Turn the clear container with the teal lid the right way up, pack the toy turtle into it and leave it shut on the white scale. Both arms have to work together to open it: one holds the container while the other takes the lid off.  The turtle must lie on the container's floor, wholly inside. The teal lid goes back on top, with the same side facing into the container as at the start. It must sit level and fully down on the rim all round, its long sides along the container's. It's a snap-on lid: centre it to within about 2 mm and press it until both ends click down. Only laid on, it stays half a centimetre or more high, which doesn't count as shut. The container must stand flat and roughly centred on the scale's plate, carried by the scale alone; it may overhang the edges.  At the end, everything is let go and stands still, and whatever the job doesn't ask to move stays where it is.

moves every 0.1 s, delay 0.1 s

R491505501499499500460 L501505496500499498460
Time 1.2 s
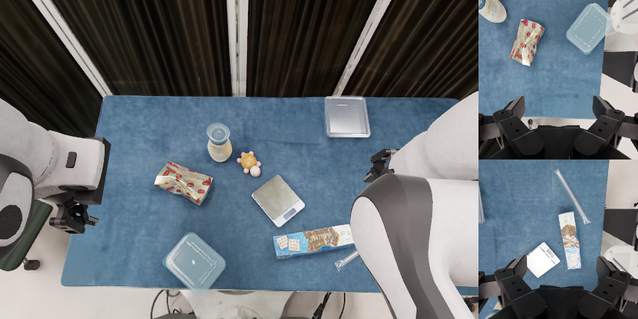C567 R557637286499600502497502400085e554554167 L431635290502600504499504400085e429555169

R483509501499498501460 L503510492499497497460
R466518502497494502460 L506520485498493493460
R451528503496492503460 L509529478497489489460
R437538505494487505460 L512538470495484483460
R429544506493485506460 L513544466494479479460
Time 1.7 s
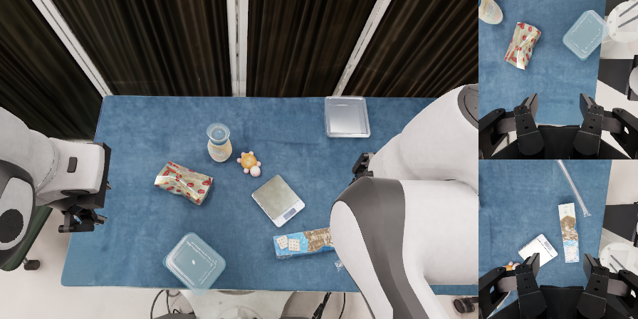C567 R546641286497600499505500400045e555553170 L434641286510599500507499400044e428555168

R426547506491482508460 L513547464492476477460
R425548507490479509464 L513547464491474476466
R426548508490477510473 L514545465489474475475
R426546511490477511483 L514543466487474475484
R424545512491477512492 L515542467484474476494
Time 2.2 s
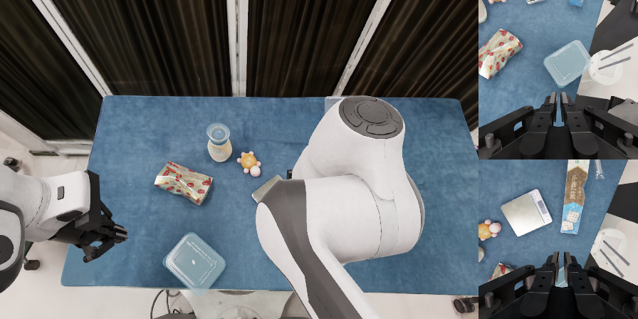C567 R518656286488598488530492405001e556548188 L438657273541591494532479408001e426556166

R423545513491477513500 L515543468482475476500
R423546513492478512500 L515546468479476477500
R423547513493479512500 L514549467477478477500
R423549513494481511499 L512554470477481479499
R423550513495483511499 L510558472478483481499
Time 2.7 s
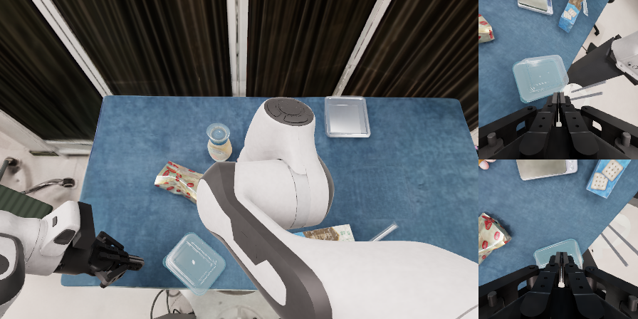C567 R491670287478594475555491417002e548547211 L445671261569572490545447428001e423553176

R436555511496487508499 L506557481483489487499
R449559509497491506499 L503556488488494493499
R468554507498495504499 L500548494492498497499
R481547505498497503499 L498539498495501500499
R490531505499498502499 L495527501497501501499
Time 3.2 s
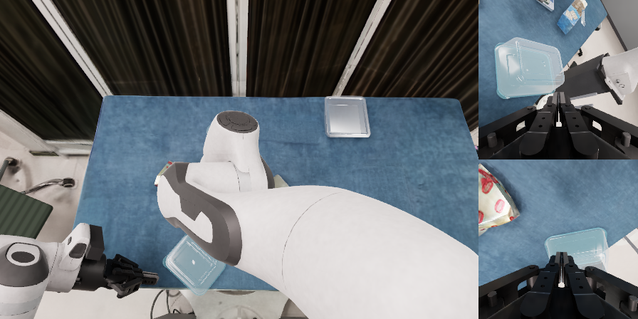C567 R474688288476592469564492424002e538552230 L448687255579560489544432442001e419547200

R493517505 L495517502
R494508505 L496510502
R494503504 L497507502
R495503503 L498505502e503501514
R496504501 L499505501
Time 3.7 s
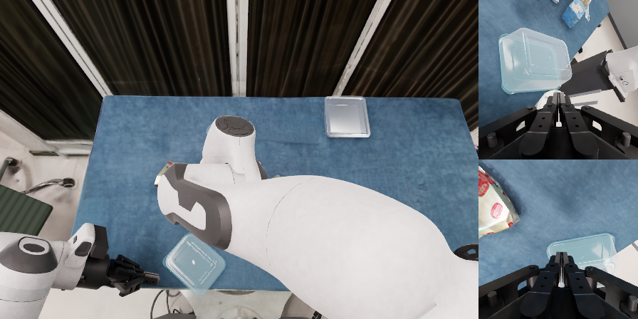C567 R473691290475592469565492424002e536555235 L447690256578561488545431442001e420547210

R497505500 L499505500
R498504500 L498504500
R499503500 L498503500
hold
hold
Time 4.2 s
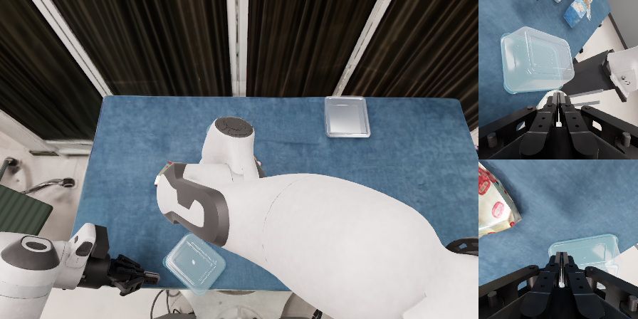C567 R472693290475591469565492425002e536555236 L446691256578561488545431442001e420547212

hold
hold
hold
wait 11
R499506498 L502506500
R498514497500499500499 L502514499
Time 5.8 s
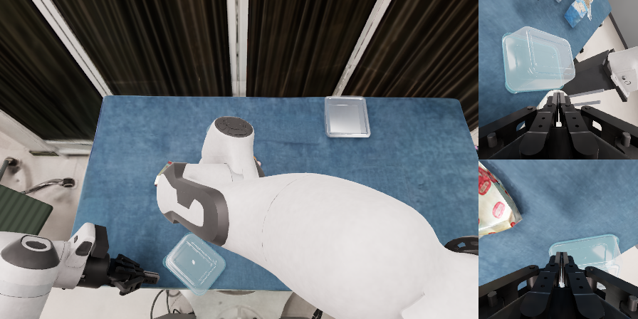C567 R472693290474591469565492425002e535556236 L446691257578561488545432442001e421547215

R495528495 L502529498500499500499
R493541493500497500499 L502543496498499500499
R491544490 L502547497497501502499
R490542489 L502547500496503503499
R489529489 L502536504496504503499
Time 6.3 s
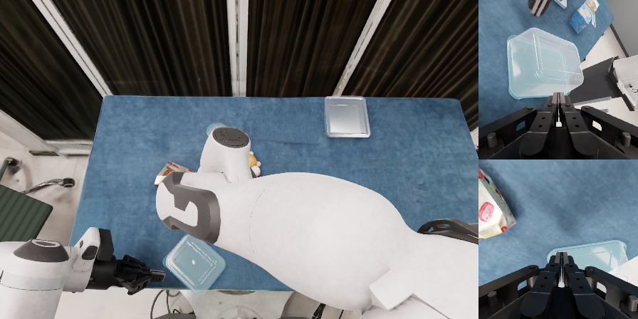C567 R470702287475592468567493426002e533558240 L449699258580559494546432443001e422549226

R489517490 L502525507497504502499
R490508492499499500499 L501516508498503502499
R491503492 L500509508499501501499
R493502495 L500506506
R493503494 L500505506
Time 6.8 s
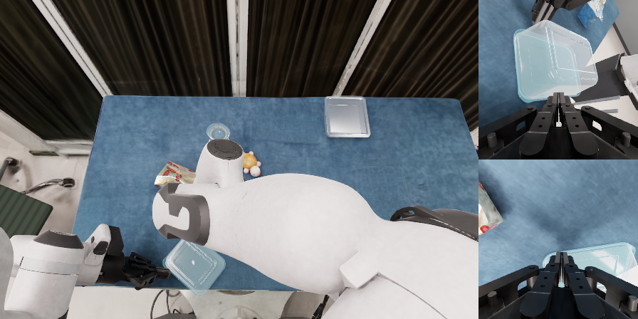C567 R468706285475591468567492426002e531560242 L450704259579560491546431443001e424552235

R496496494 L503498505
R499489493 L506492504
R505477492 L511479503
R511465491 L517467502
R518451488497501500499 L521452500503503504499
R524442485497503500499 L523442501506505507499
R520454484497502499499 L518453501507504507499
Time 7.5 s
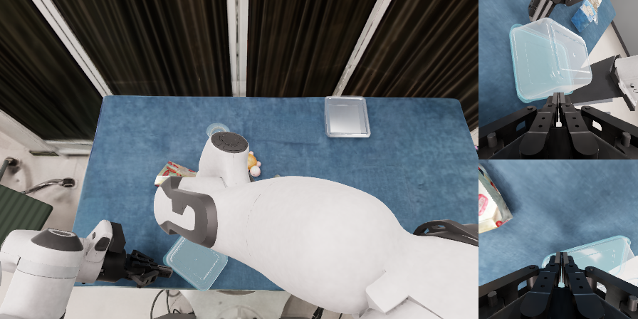C567 R471696286473591469566494426002e534557237 L454695260578561488544432442001e426549223

R515470483497502498499 L512467499508500507499e555494428
R505471484497507498499 L496469505513503511499e598508431
R499468487496513497499 L485464511516508516499e625524426
R487471494496519498499 L470468521521514519499e613524445
R477475498496522499499 L455473530525520522499e596522460
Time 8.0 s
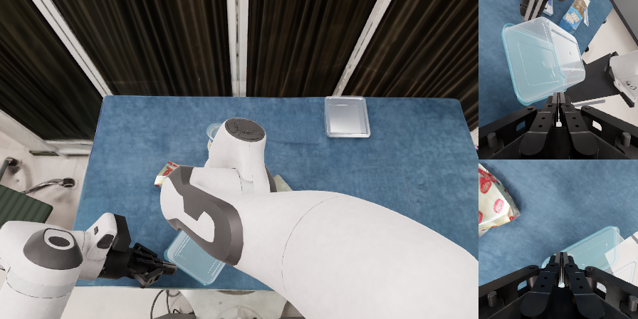C567 R473684289470592474558495418002e539551228 L457684262573568491544443431001e437547201

R468485498496524499499 L443480537527524524499e569517480
R462493500496526499499 L441486540526526521499
R459498504497528499499 L446492537523528517499
R460501510498529499499 L449499536521530514499
R460503514498530499499 L450504536521530512499
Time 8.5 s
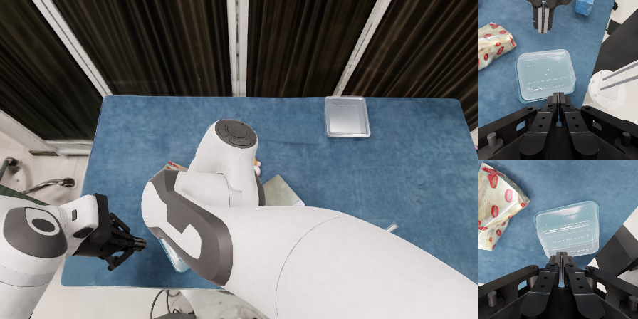C567 R462679290462591482529494405002e538551225 L436678276550587500529483406001e454550196

R459504516498530499499 L452507538521531511499
R456505517500529502499 L452508540516531506499
R454505517502529505499 L453507541511530503499
R453506517505527507499 L452507544505528500499
R453507517507525508499 L451508547502526498499
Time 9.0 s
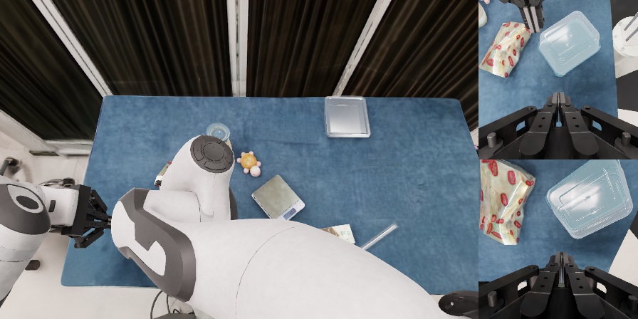C567 R447678295455589501494498400002e533553227 L419677289539592502492506400001e444548207

R455507517507521508499 L455510544500521497499
R458507517507517507499 L460511541499518496499
R465507516506513506499 L468511532499513496499
R470506516505510505499 L475510525498510496499
R479506512503506503499 L484507515498507497499
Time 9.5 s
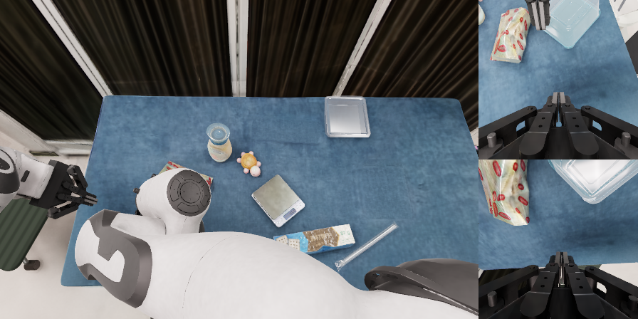C567 R434678299450584520473507404002e527556231 L405679302540592496473508404001e427547220

R486505510501503502499 L490505507498505498499
R491504508 L494504502498504499499
R494503507 L495503499498503499499
R495503506 L496503499498503499499
R495503505 L496503499498502499499
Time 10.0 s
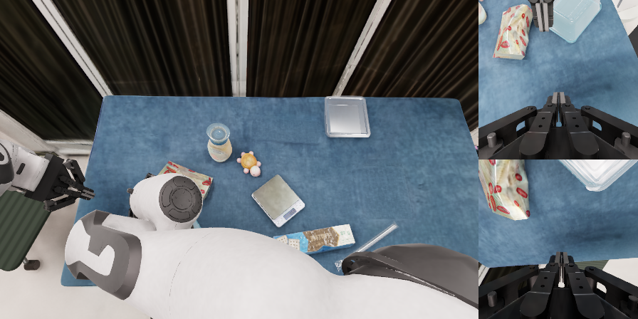C567 R432679300449583522470507405002e525558233 L404679304541591495470508405001e422548224

R496503504 L496503500
R497503503 L497503500
R498502502 L499502500
hold
hold
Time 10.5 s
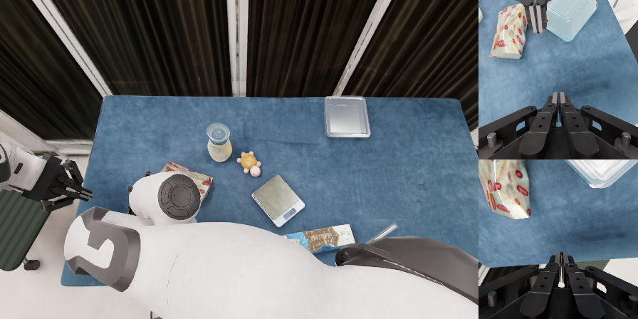C567 R431680302449583522470507405002e524559235 L403680303542590493469507405001e420549225

R500498499
R500498499
R501499499
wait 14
R512501499501498499499 L503501494498497500499
R523502499502496498499 L505501490496493499499
R535502500504490499499 L518501480490486495499
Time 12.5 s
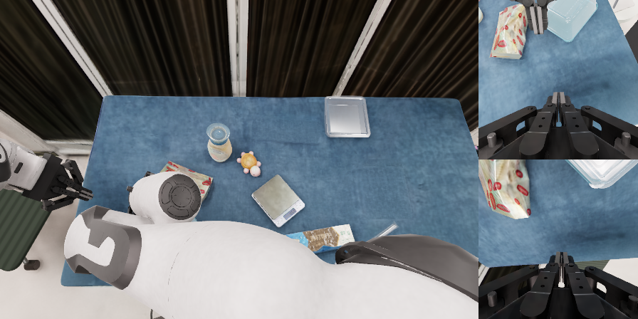C567 R432680302449583522472508404002e526559235 L403680303542590492470506405001e421549224

R542500501506485499499 L530500472485479491499
R547499501509479500499 L540499467479473488499
R536498500507482501499 L530499476484479491499
R538497498509477502499 L531499476481477491499
R541496496512471502499 L534498475476474489499
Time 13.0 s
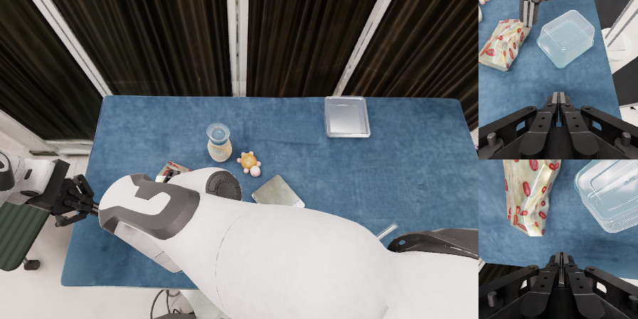C567 R448681303446582519492517402002e535556236 L414680292555582485495486401001e422548223

R547496495515467503499 L539498470471470487499
R553499496516467504499 L543501467467470487499
R556503495516467504499 L546504465464471487499
R542514495513474504499 L542517471468475489499
R526524494510481504499 L537529478472479490499
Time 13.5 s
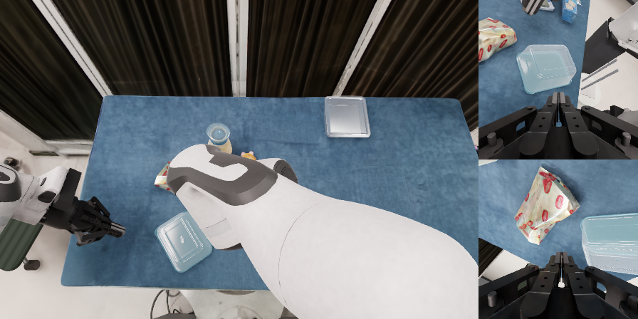C567 R468683303438577512529536411002e542552232 L429680279572565477522447418001e420549224

R508526494505488503499 L526535490481486492499
R496525494502493503499 L517537500489491495499
R491518498499496503499 L509529508495495497499
R491512501499498502499 L505519510498496498499
R491507504 L502511512500497499499
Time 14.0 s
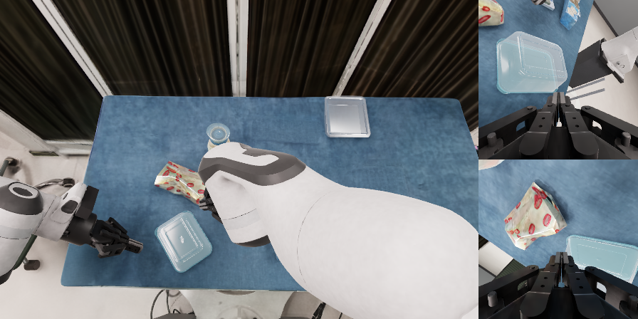C567 R472690300436576509537541417002e543553235 L436689273578557474526433431001e413551230

R491504506 L500507513
R492503507 L500506513
R492503506 L500506512
R493504505 L501505510
R495504504 L501504507
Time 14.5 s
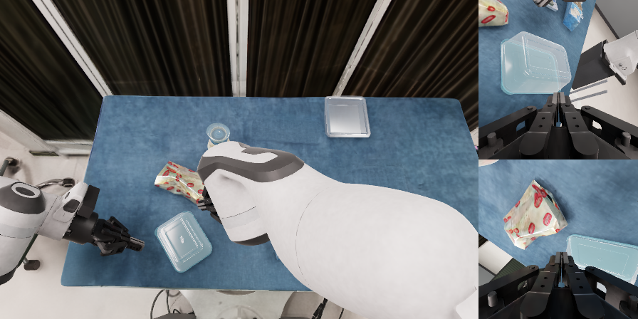C567 R471691301435576509537541417002e543554236 L436690275578557476528433431001e411552231

R498503502 L502503504
R500502501 L501502502
hold
hold
R500498500
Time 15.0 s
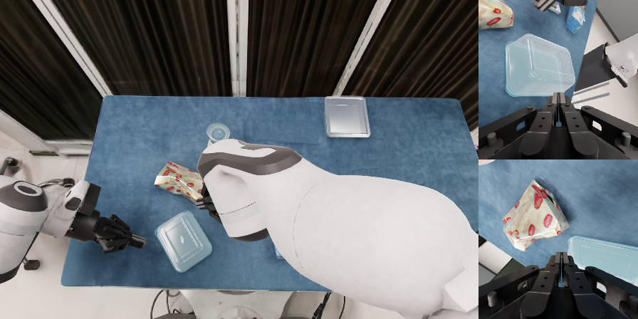C567 R470692301435575508537541416002e543555239 L436691277579556476527433431001e409553232

R500498499
R500498499
R501498499
R501498500
R501498500
R501498500
R501498500
R501498500
R501498500
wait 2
R501500498
R501501498
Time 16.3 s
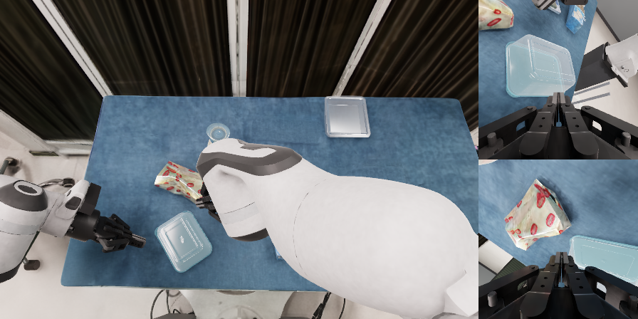C567 R470691302435575509537542417002e543555238 L436691277579557476528433431001e410553232

R501501498 L500499498
R501501498 L501500498
R501501498 L501500498
L501500498
L501500498
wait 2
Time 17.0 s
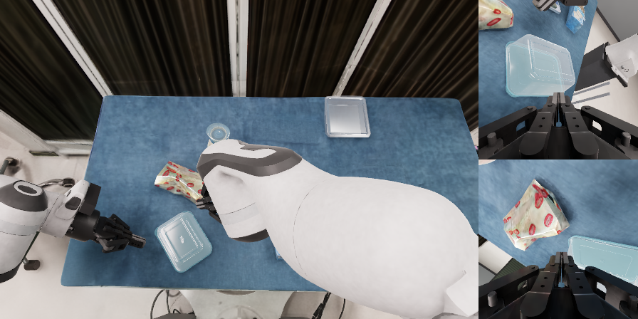C567 R470692301435575509537541417002e543555239 L436691276579557476528433431001e409553233

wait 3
R499508499 L501508499
R498516498500499500499 L501516499500499500499
R495530496 L503530499
R492543495500497500499 L505542500500498499499
R488547495500497501499 L510544503
R485546498 L514542507500499496499
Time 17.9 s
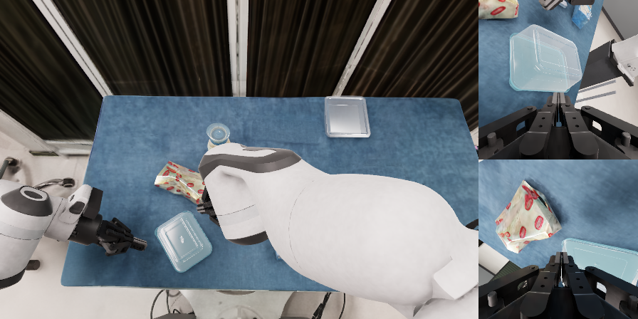C567 R470698298435576508537541417002e542557242 L436698275578559478531434432001e406555235

R483534501 L516531510500500496499
R483523502 L515520513501501496499
R483514502500498501499 L512512515502501497499
R484509501500497502499 L509507515502501497499
R488507502 L506506513
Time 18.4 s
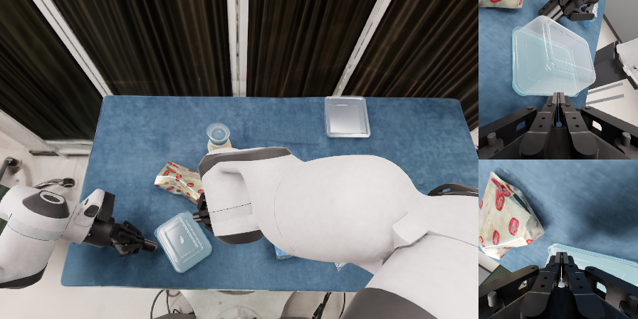C567 R466705295434575506538540417002e541562249 L440704276579557478530432433001e400560240

R491507503 L504506510
R492507503 L504507509
R492507503 L504507508
R492507503 L504507509
R493507503 L504507508
R493507501 L504506508
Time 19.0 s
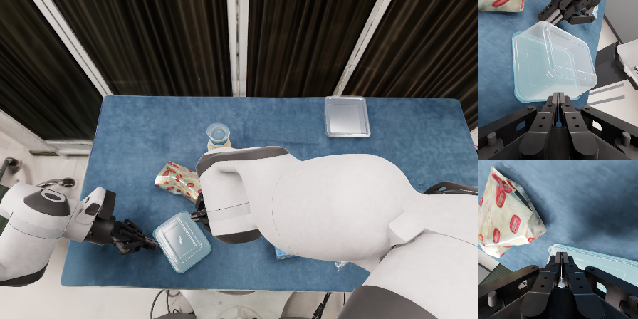C567 R465705296434575506538541417002e541563250 L440704277579557478529432432001e400560241

R494506499 L504506507
R494505497 L504505506
R494504496 L504505506
R494503495 L504504506
R494502495 L504504506
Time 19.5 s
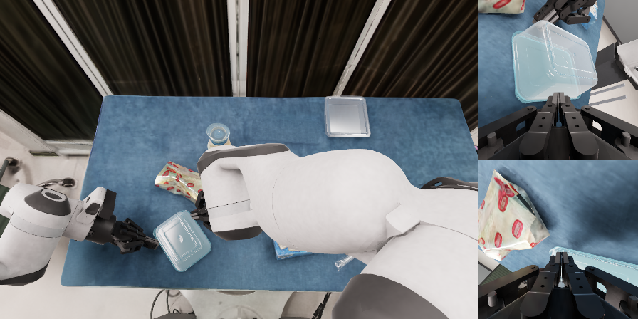C567 R465706297434575506538541417002e541563250 L440705277580556478529433432001e401560240

R494502495 L504504506
R496496493 L505498504
R497490491 L506491502
R500478487 L508480498
R502466484 L511468494
R506453478497500501499 L513455490507501501499
R508443473495501502499 L514446485514502504499
R507441468492506504499 L510444486523506507499
R505442465490510506499 L505445487529510509499
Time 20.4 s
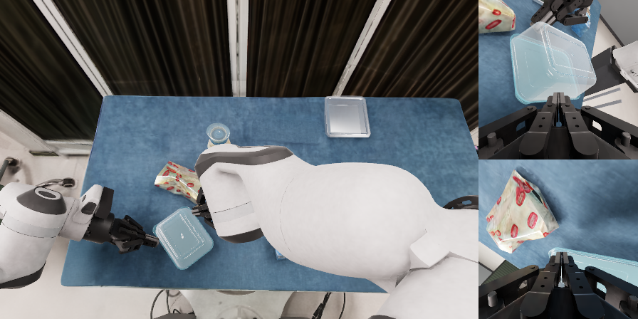C567 R467695298434574507536540416002e542557242 L443694278580558483528440425001e411554233

R498450467489513506499 L495453495533515510499
R492457472488515507499 L488460504534518510499
R485469481488518507499 L483472514534520509499
R480478489489520508499 L482481520533521507499
R477486495490520508499 L482490523533521505499
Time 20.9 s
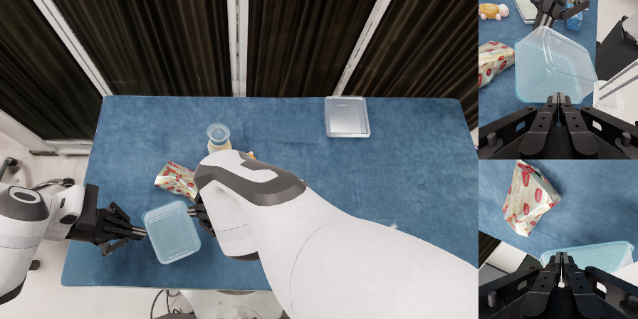C567 R465682294430570513515532407002e542551227 L436682282569572495513481403001e432547218

R475491500490519508499 L481496527532521503499
R474493505492516507499 L483499526529518502499
R474495509492513507499 L485500524526515502499
R477497510494510506499 L490501518521511501499
R480498509494507505499 L494502514517508500499
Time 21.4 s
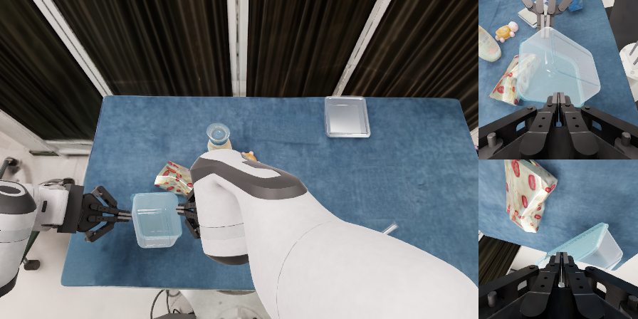C567 R458681296428566520495525403002e541551228 L428681292564576510492519402001e432547217

R485498505496505504499 L499501507510506499499
R489498502497503503499 L503501502505504498499
R492496500498502502499 L505500499502503498499
R493495500 L507500498
R493494500 L507500498
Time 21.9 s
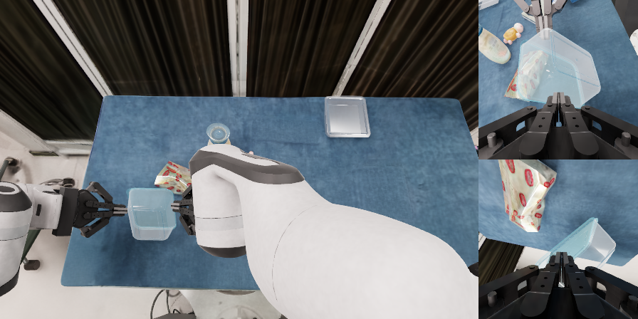C567 R456682297427565520492522403002e540552231 L425681295564576514488527404001e430547218

R494494500 L507500498
R494494500 L507500497
R494495500 L507500497
R494497501 L508503499506502496499
R494499503 L508506501512502494499
R493501504 L508509501517503492499
R493502506 L508511498518503492499
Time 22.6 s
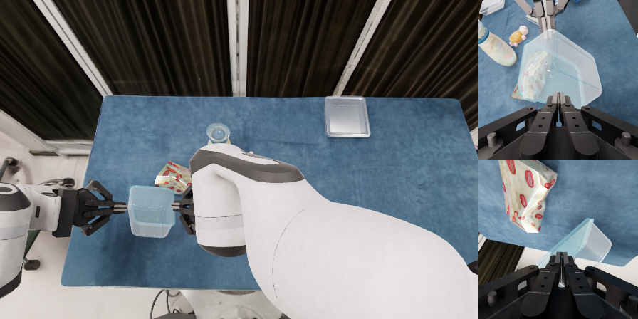C567 R457682298427565520492521403002e540553232 L426681297566572521488537408001e428547219

R493501505 L508510495512503494499
R493499504 L507507493507502496499
R493497503 L508504493503502498499
R493495502 L508501493
R494494502 L508500492
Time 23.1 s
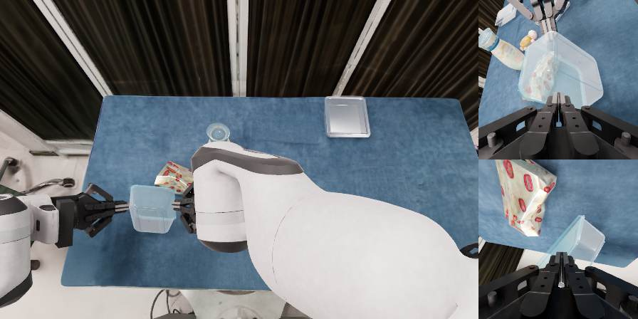C567 R456684299427565520491520402002e541554235 L425684298569567528490547413001e424548221

R494494501 L508500492
R494494501 L508500492
R494494501 L508500492
R494498504 L508504494
R494502506 L508508496
R494505505 L508511495
R494507503 L509513494
R495505494 L509511487
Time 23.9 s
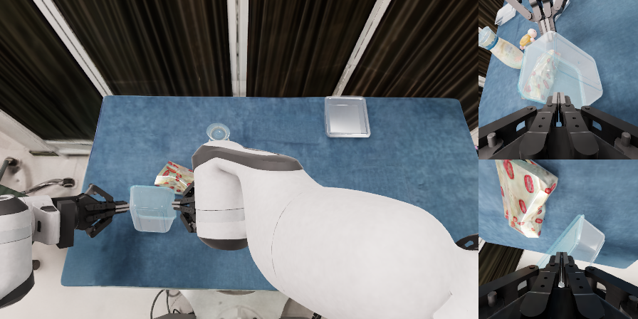C567 R456686299427565520492520402002e540555236 L425686298569567528490548413001e423548222

R495502487 L509508480
R495500479 L509506472
R496501471 L510506464
R498502465 L512507458499502498499
R500502463 L513507456499503498499
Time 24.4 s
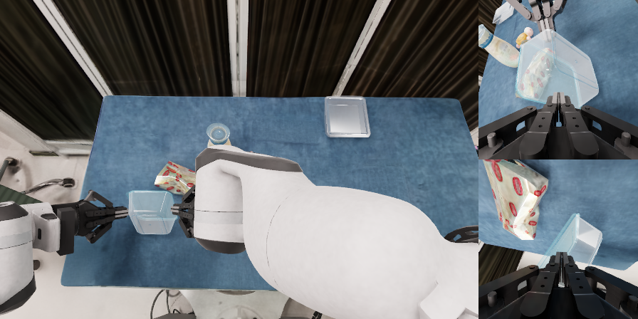C567 R455688295427565521490520403002e539555237 L424689293569567529490548413001e421548222

R500502464 L514507457499503498499
R500503465 L514507457499503499499
R500500474 L514504466500503499499
R500497483 L514501474500503499499
R499494491502500502499 L513498482500503499499
